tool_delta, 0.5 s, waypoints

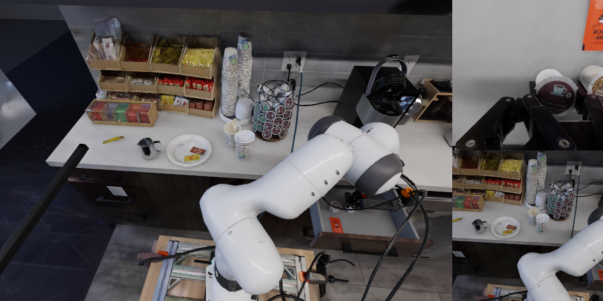R 601 960 513, -2 100 0, -100 -2 10, 45. Camera 852, 0 74 67, 100 0 0

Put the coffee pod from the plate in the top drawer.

R498490521502499498459
